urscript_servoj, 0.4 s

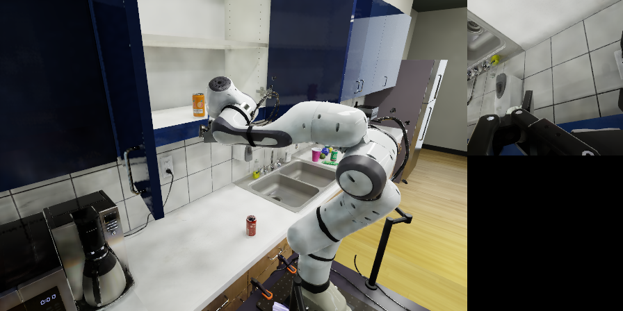R joints -13 -36 22 -125 -20 120 48, 485 22 572, 53 -42 -74, 61 79 -2, 88. Camera -258 683 888, 65 -67 -37, -72 -70 0
servoj([-0.2291, -0.6300, 0.3762, -2.1747, -0.3415, 2.0924, 0.8429])
rq_move(0)

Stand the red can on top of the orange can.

servoj([-0.2922, -0.7020, 0.4539, -2.3579, -0.4263, 2.1810, 1.0236])
